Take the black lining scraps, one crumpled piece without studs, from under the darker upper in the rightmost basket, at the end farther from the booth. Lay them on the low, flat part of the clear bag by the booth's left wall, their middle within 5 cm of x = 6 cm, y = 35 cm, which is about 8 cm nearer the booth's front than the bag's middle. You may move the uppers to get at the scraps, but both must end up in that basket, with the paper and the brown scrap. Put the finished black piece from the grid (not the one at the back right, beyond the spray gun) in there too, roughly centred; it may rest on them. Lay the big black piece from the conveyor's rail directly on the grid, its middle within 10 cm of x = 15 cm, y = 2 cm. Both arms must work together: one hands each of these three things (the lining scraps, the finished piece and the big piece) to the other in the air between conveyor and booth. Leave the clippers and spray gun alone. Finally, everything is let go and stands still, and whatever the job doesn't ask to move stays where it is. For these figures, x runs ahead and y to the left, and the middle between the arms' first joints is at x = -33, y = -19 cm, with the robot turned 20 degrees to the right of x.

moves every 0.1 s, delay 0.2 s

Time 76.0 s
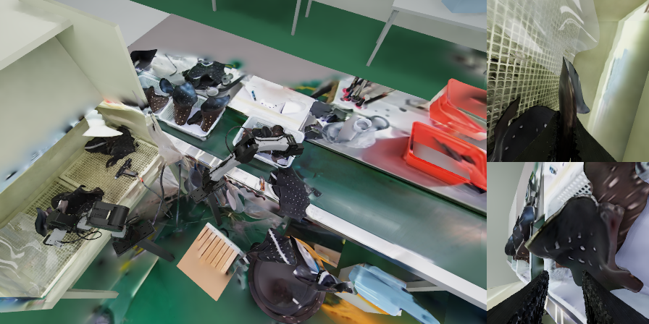C560 R539788452463552577549581468036 L264784325410543506457410499011

R535532502498508498500 L476490449498478502490
R525523499499506498500 L477490450498479503490
R517514497499504497500 L477489449497478503490
R514511496499503497500 L481487462497483504490
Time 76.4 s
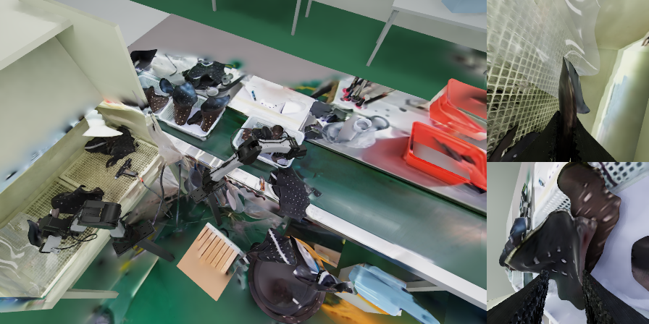C560 R546795454468553578546581464036 L259787311412547490453412492011

R512510496499502497500 L482490462497484504490
R511510495 L483494458497483504490
R509510495 L482498452497481503490
R507510496 L484495459497483504490
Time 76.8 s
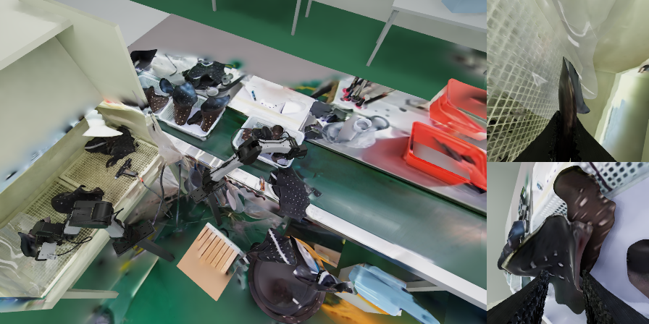C560 R548795455470554579547580463036 L255789301416549478453413486011

R505508497 L485495467496486505490
R502505499 L487496472496488505490
L488499474496489504490
L489497476497490505490
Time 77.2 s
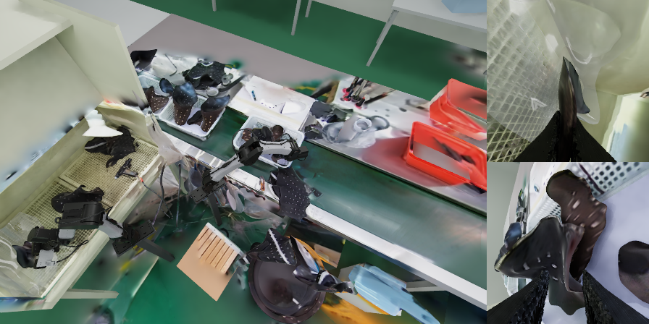C560 R550798453472554579547580462036 L252794293420551469453414481011

R500498501 L489494478497491505490
R500498501 L489492480497492506490
L490491481496492505490
L490492482496493505490
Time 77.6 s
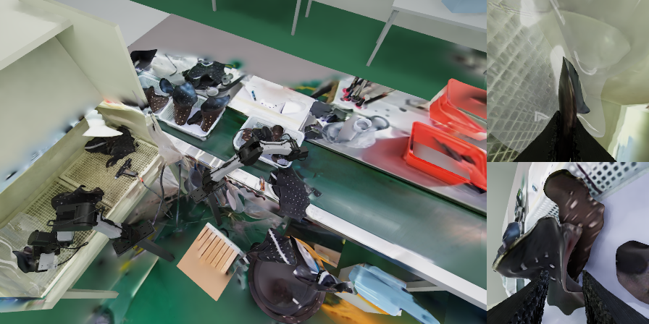C560 R550798453472555579548579462036 L252798289422551465453414479011

L490493483496493504490
L490493482497492504490
L491491484497493504490
L493491486497493504490
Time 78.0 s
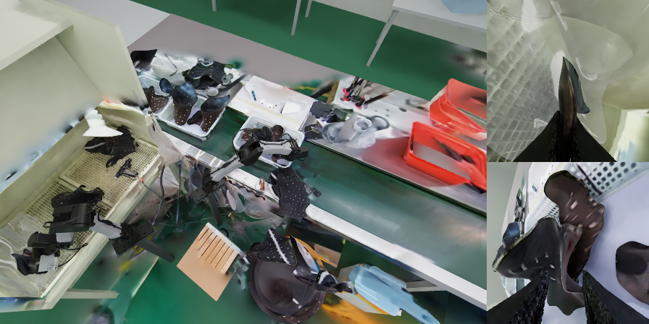C560 R550797453472555579548579462036 L251799287422551464454414479011

L494491487497494504490
L494491488497494503490
L495491488497495503490
L495491489497495503490
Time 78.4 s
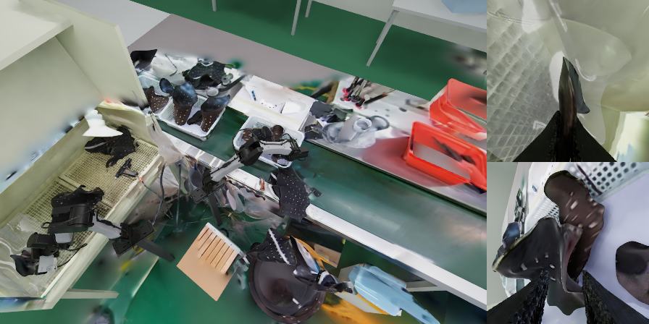C560 R550797453472555579548579462036 L250799286422550463455413478011

L495492490497496503490
L497494494498497502490
L498496496
L499498498
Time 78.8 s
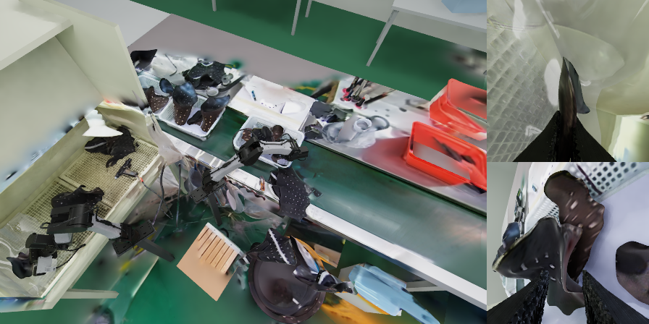C560 R550797453472555579548579462036 L249797284422547459458412478011

hold
hold
hold
hold
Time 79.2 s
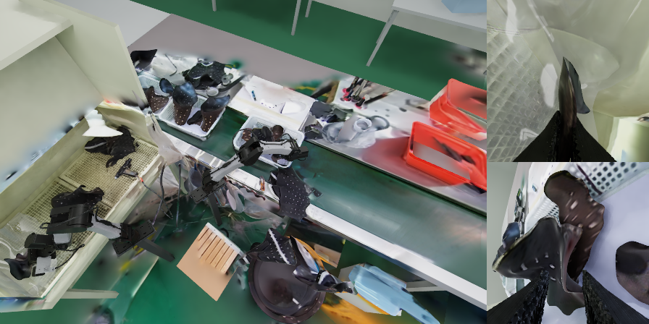C560 R550797453472555579548579462036 L249797283422547457459412479011

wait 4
R496505501503500502500
R493510501506500503500
R490515510506500503500
R489519520506500502500
R493515525505501499500
R494510529505500497500
R496504528505500496500
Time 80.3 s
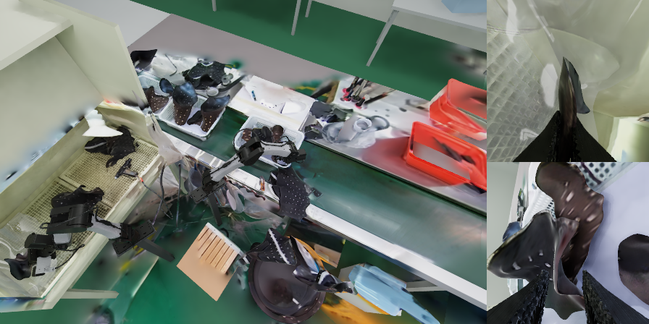C560 R547804455470552580543582462036 L249797283422547457459412479011

R499498524505500495500
R501495517505501495500
R501493514505501496500
R501491510504500496500 L500510501
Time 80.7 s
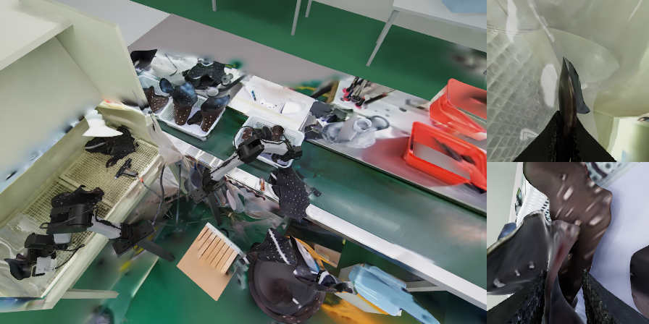C560 R545809461469551580542583463036 L249797283422547457459412479011

R501489509504499495500 L500517501
R501489507504499495500 L501518501
R501489507503499495500 L502515501
R501489507503499495500 L505518502
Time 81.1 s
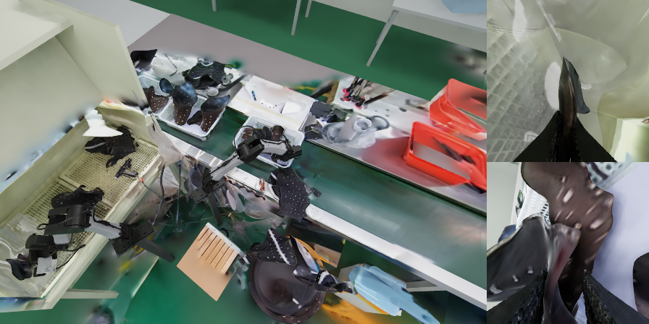C560 R545809462470551581541583463036 L247799283422546457459411478011

R501489507503499495500 L507520503
R500489506503499496500 L509522503500501497490
R500489503503500497500 L511523504500501495490
R500490501502500498486 L512525504500501494490
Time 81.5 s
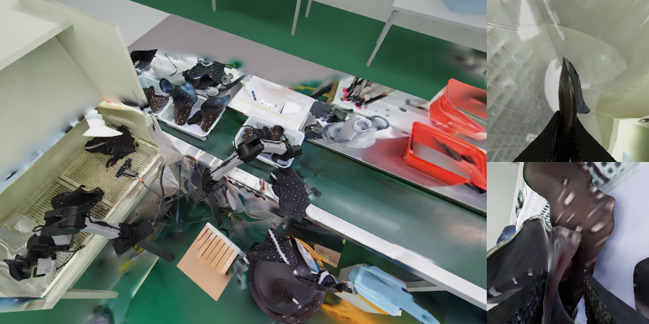C560 R545809464471551581544582464036 L246800283420543457463410479011

R500493500502500499486 L513527504501501493490
R500498500501500500493 L514529504501500493490
R500501500500500501477 L515528504501500492536
R500501500500500501477 L516528503501500491536
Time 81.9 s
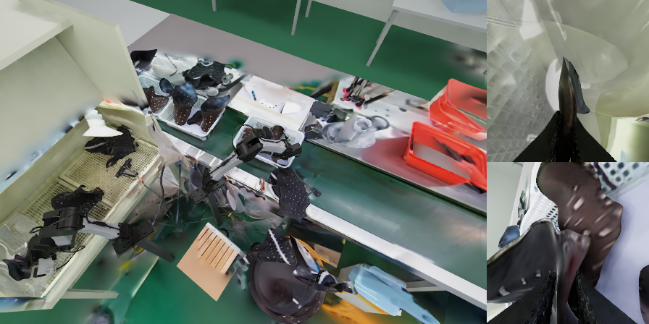C560 R545806464472550582546582466023 L245801283419540457466408479011

R500503499499500500485 L516525503501500491526
R500504498499500499487 L513518503500500493500
R500504498499500499488 L513516503500500493500
R500504498499500499488 L513516503500500493500
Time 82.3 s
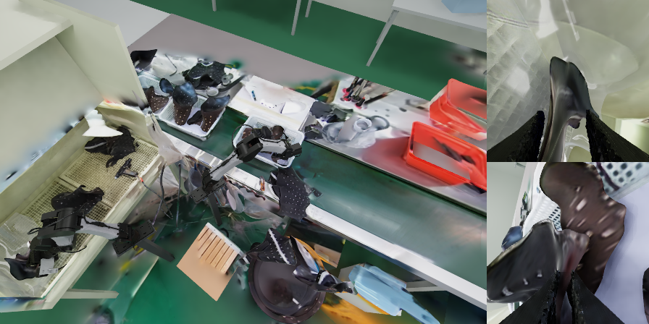C560 R545806464471548583545583467013 L245804283420542457464409479045

R500503498 L511514502500500494500
R500503498 L507509501500500496500
R500503499 L503504501
R500502499 L502502500
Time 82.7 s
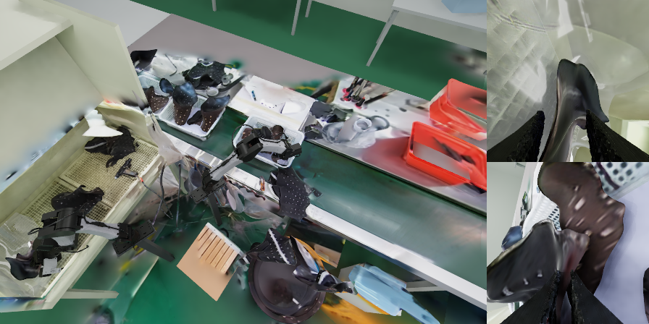C560 R545806464471548583544583467012 L248808283422546458460411478045

R500502499
R500502499
R501502499
R501502499
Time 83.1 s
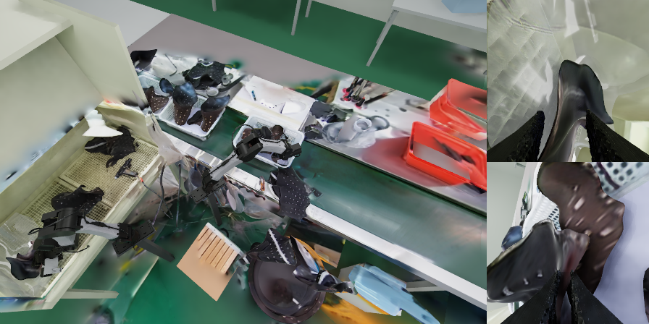C560 R545806464471548583545583467012 L249808284422547458459412478045

R501502499
R501502499
R501502499
R501502499
R501502499
R501502499
R501502499
hold
R500493499499501500490 L508494505
R500484499499502500490 L516490510
R501472497499504498490 L525481515
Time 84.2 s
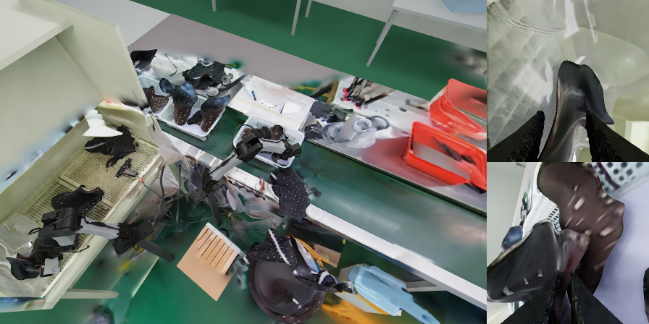C560 R545806464471548583545583467012 L250809284423548458458412478045

R500462497500505497490 L533475517
R502453497503506494490 L528471523499501498540
R505448498505505490490 L520467529498504495540
R505457501506504493490 L509472537496508491529
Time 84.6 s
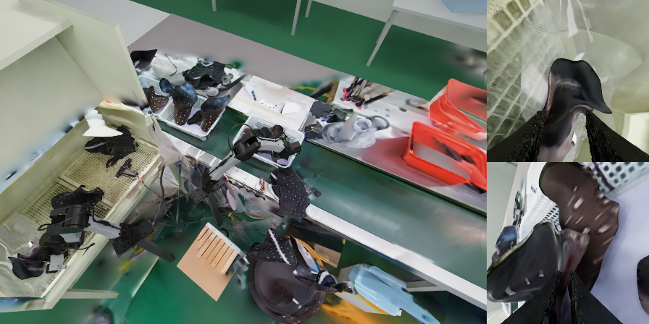C560 R544801462477555580549578460012 L259803289423548458456412481065

R504470503507503497490 L506483541493511486509
R501482504506502502490 L502494529494509487505
R499488503506502504490 L500494528492510486500
R499487504506501504490 L500490530490512486500
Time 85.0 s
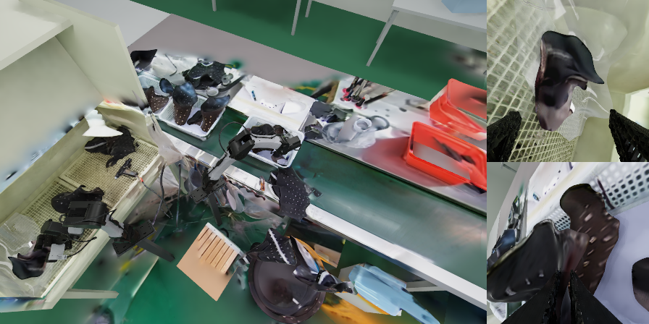C560 R546794462484557580556572460012 L261798302423553465447416491093

R498486504507501505490 L497484539488515486500
R498486504507501504490 L497482543487517487500
R499486504507500503490 L501485540486517486500
R499488504506500502490 L504487538486517485500
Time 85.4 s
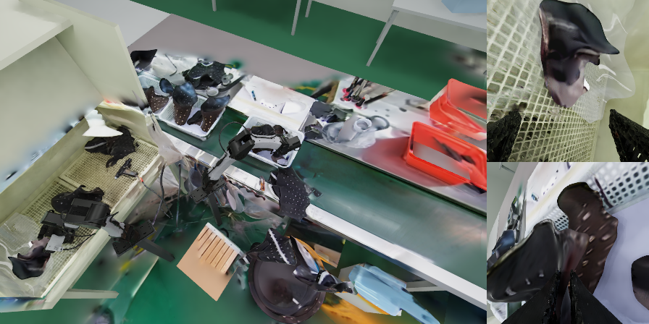C560 R546793462484557581554574459011 L260797313426561471434425508093

R499490503504499501490 L506488537485517485500
R499493502 L508488537485517485500
R500495501 L511491537484517484500
R500496501 L513494536483517483500
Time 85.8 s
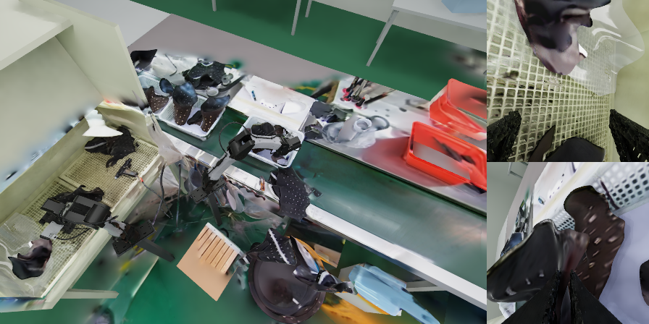C560 R546792462483553583552577462011 L261794327429567477429436531093

R500497500 L514495537483517483500
R501497500 L515494537483516482500
R501498500 L514491537483516482500
L513490536484515482500
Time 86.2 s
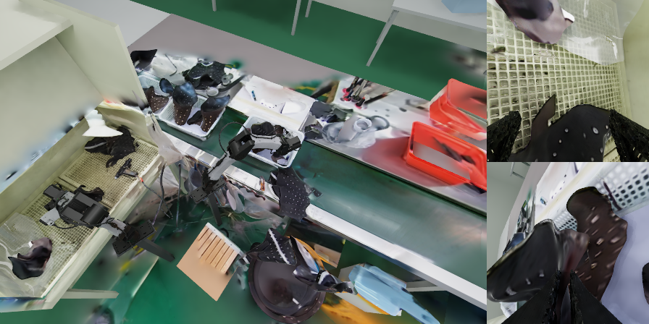C560 R546791462483552584552577463011 L264793342436574480430453554093

L512492523487510486500
L514492522487510486500
L515491524486512485500
L512491522488511488500
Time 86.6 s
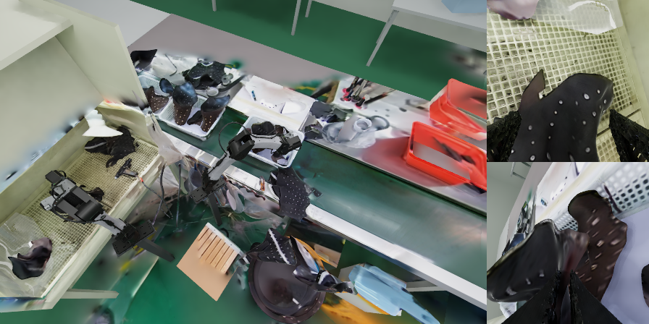C560 R546790463483552584553577463011 L266791354443580481434469568093

L514490525488512488500
R499502500 L518490526486514486500
R499502500 L516491521488511488500
L519491523487513487500
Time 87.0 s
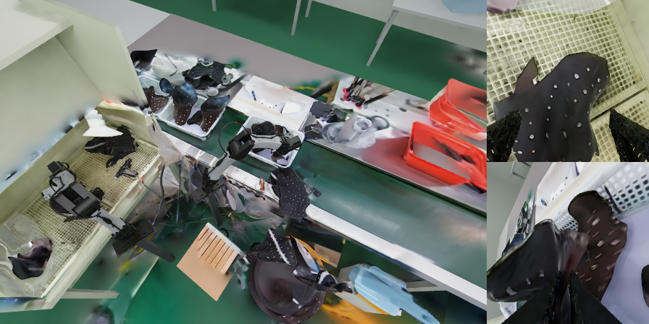C560 R546790463483552584553577463011 L267788364448583480441482579093

L522493521486514485500
L519494517488511487500
L521497517488512487500
L523499513488512487500
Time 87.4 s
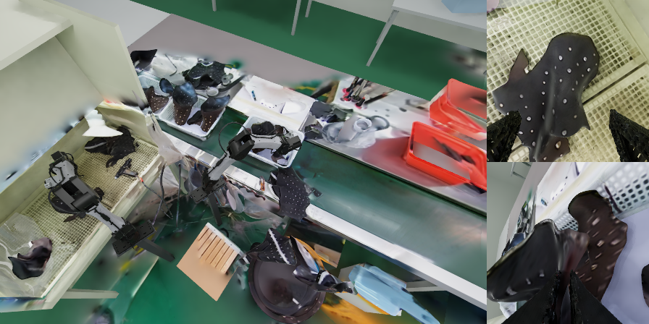C560 R546790463483552584553577463011 L270786374452585479452495588093

L521498515489512487500
L519499510492509489500
L516503504493507490500
L513507500493505491500
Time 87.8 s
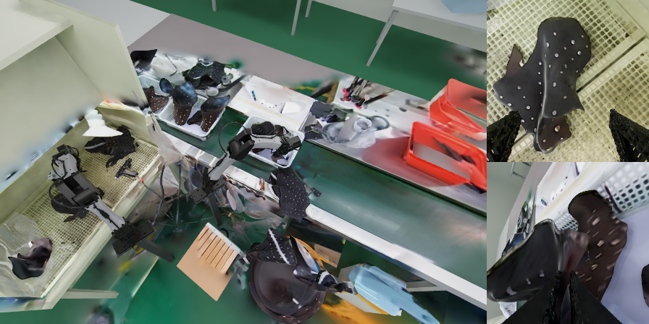C560 R546790463483552584553577463011 L273786380456587476462506592093

L510509502494505492500
L509508504495505492500
L509506505496505493500
L509505505496505494500
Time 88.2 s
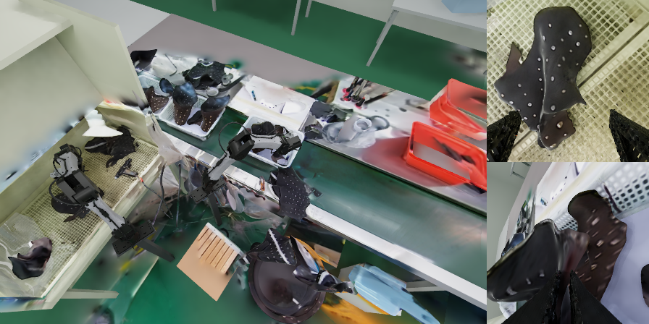C560 R546790463483552584553576463011 L275789380459587473467513594093

L509505505496505494500
L509505504496504494500
L508502503497503495500
L507499502498502495500
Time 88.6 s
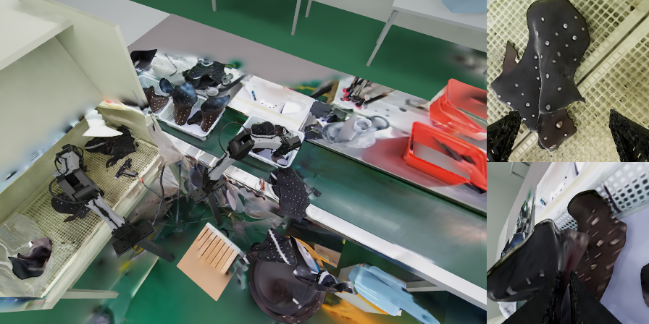C560 R546790463483552584553576463011 L275791381460588473472517594093

L507497501499501496500
L508497501499500496500
L508498500499500496500
L508499500499500497500
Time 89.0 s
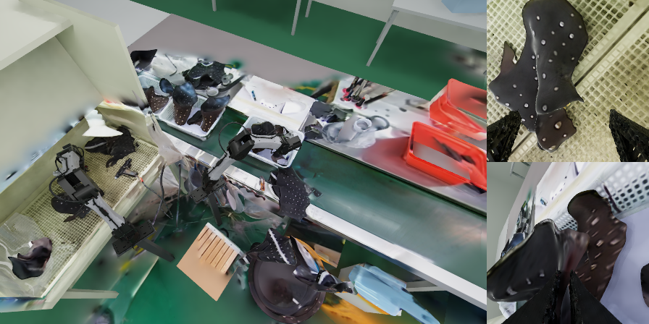C560 R546790463483552584553576463011 L275792382461588473473517595093

L506500499
L504501499
hold
hold
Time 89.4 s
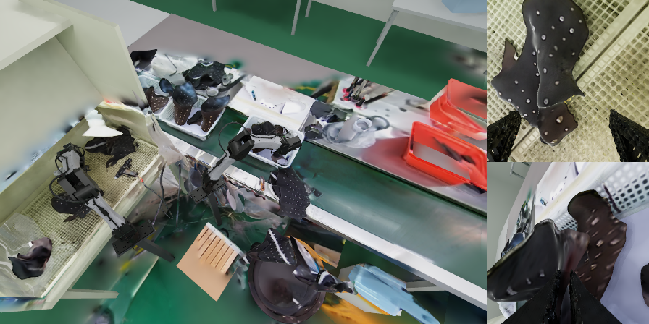C560 R546790463483552584553576463011 L277791382463589472475519595093

hold
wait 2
R505501496497500498490
R510502493494501495490
R518502489491501492490 L498507495499499500500
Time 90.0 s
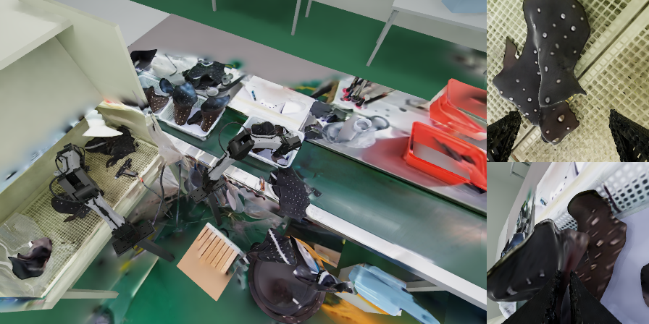C560 R546790462483553583553576463011 L277791382464589472474520595093

R523504485488501490490 L496515490498499500500
R528507481486501489490 L493525487
R529515478483501490490 L489534485
R528524477481502491490 L484535485
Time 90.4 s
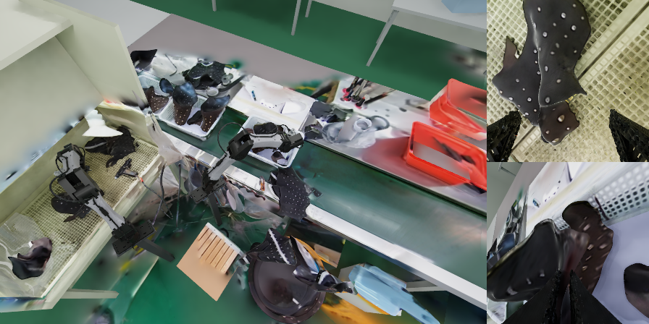C560 R552786460491561579562565457011 L278794381464589471474521594093

R527531476480502492490 L481533488
R526535476480502493490 L483527491500502502500
R529535476480502492490 L485523494500503502500
R526543479483502493490 L488518495500503502500
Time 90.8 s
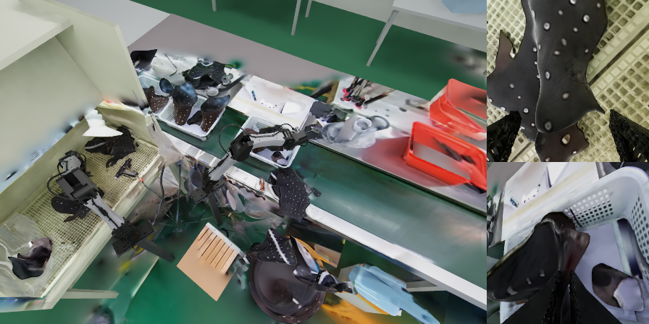C560 R561787455501573569568550447011 L275803377466589469472522593093

R522550482485501494490 L489515494499503502500
R515553487489501497490 L492512494
R513554492493501498490 L493509494
R510548495495501499490 L495507494
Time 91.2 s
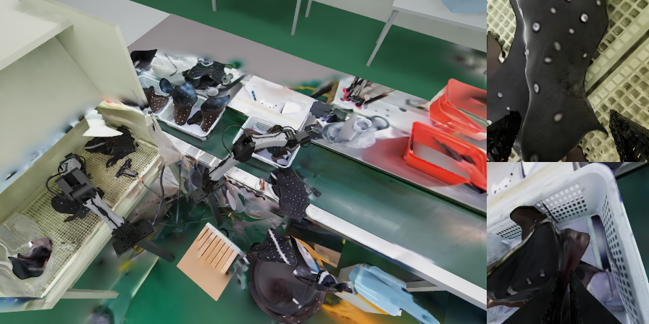C560 R566793451507581559571538440011 L273806377465589470473520594093

R510542497497501499490 L495507494
R509533498498501499526 L495507494498501501460
R508527498498500499526 L495507494498501501460
R507525498498500499520 L495507497500501501460
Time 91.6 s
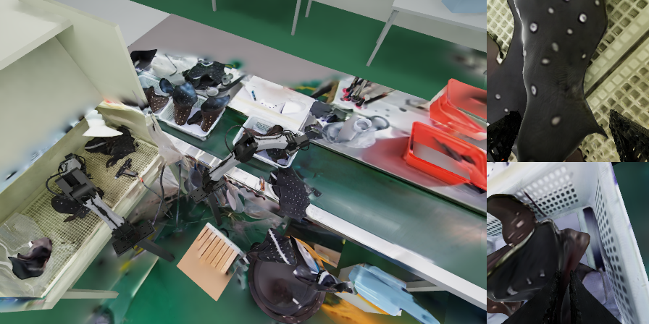C560 R566800450507582557571536439016 L273806376465588469473522594078

R505526498 L496507497501501500460
R505526498 L496507497501501500460
R504526497 L496507498501501500460
R502524497 L496506498501501500460
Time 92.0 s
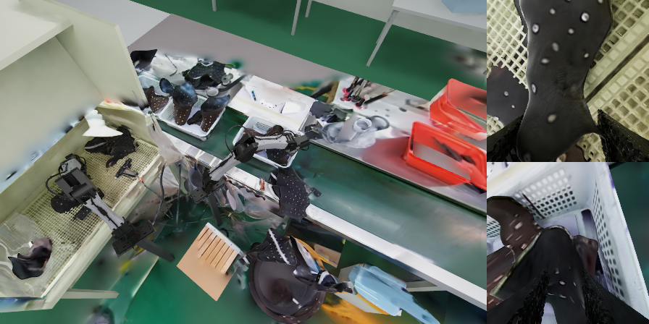C560 R568800450508582557571535439036 L273806375464588469474523594067

R501518497 L496506497501501500460
R502509497 L496506497501500500460
R502501498 L496505498
R501493494 L496498498
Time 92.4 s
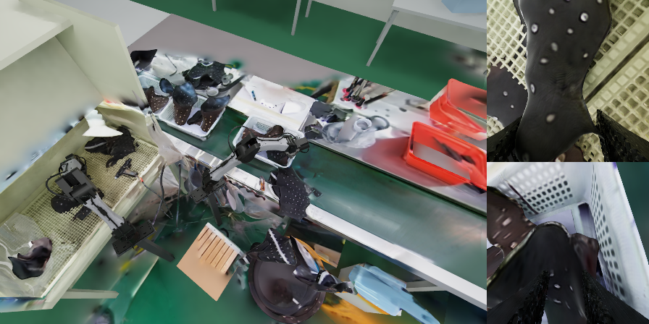C560 R568807450507583556571535439036 L273807375464588469474523594066

R499487491 L496491498
R498478485 L496480497
R496470482 L496470498
R493460480 L501457496
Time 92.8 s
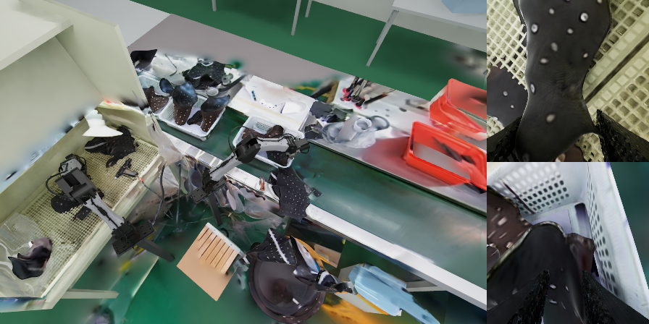C560 R569807448508583555571534439036 L273807375464588469474523594066

R492451480 L507448493
R493450488 L512449491
R495451495502499497500 L513451491
R495458501502499497500 L511456492
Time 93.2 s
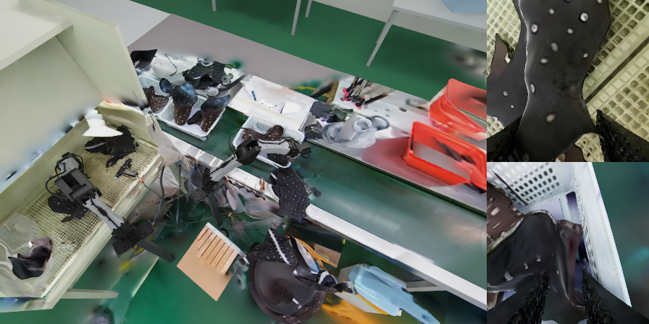C560 R568805441506584554569535437036 L272800375465588468474523594066

R495464503502499498500 L510463493
R495466502502499498500 L508466494
R496466503502499497500 L508467495
R497469503502499497500 L508466496502501503490
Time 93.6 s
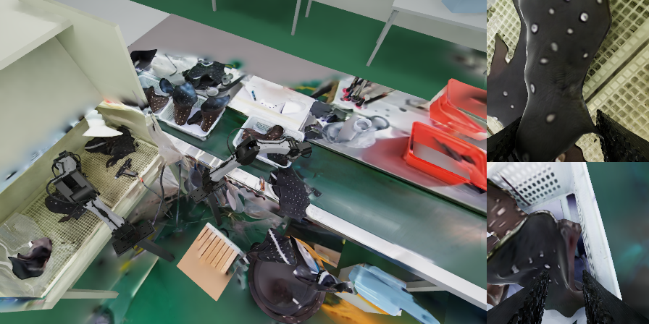C560 R568802441506584554570535437036 L274795372466588467474524593066

R498477503502500498500 L508464496503501503490
R498490502 L507466497503501503490
R497502501 L506470498502501503490
R497507501 L505473499502501503490
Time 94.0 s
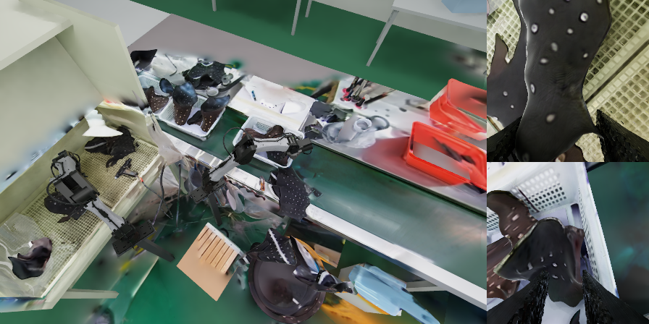C560 R568793441510583555571533438036 L275792371466588468474524593066

R498507501 L504475500502501503490
R499507500 L504475500503501503490
R499507500 L504475500503501503490
R499507500 L503477500503500503490
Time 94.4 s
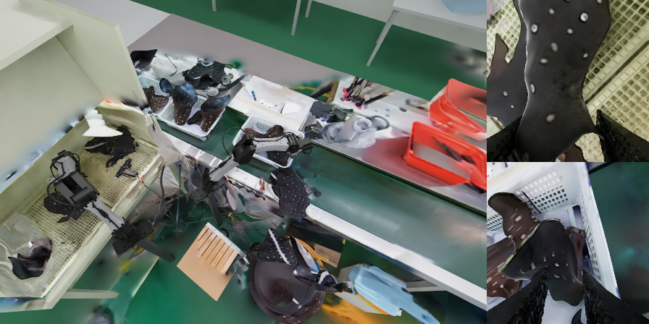C560 R568793441509583555571533438036 L275792371466588467474524593066

R499507500 L502484500
R499507500 L501494499
R499507499 L501502499
R499507500 L501504499
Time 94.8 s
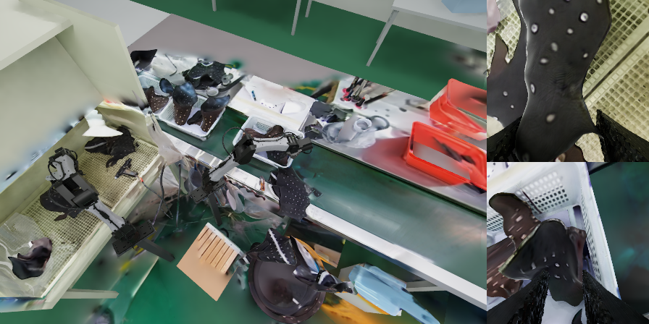C560 R568793441509583556571534439036 L276785372463588471474521594066

R500505500 L500504500
R500504500 L500504500
R500504499 L500504500
R500503500 L500503500
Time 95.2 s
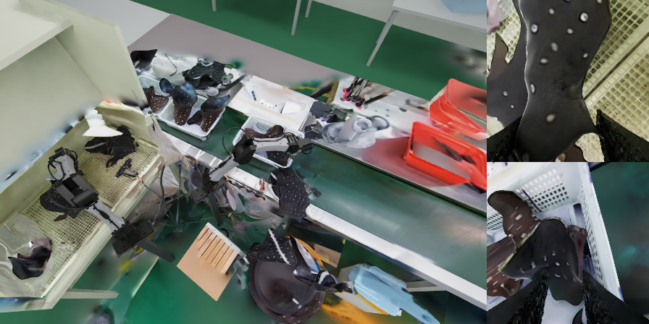C560 R567794441508583555571534438036 L276785371463588470474521594066

R500503500 L500503500
R500503500 L500503500
R500503500 L500503500
R500503500 L500503500
R500503500 L500503500
R500502500 L500503500
L500503500
L500503500
L500503500
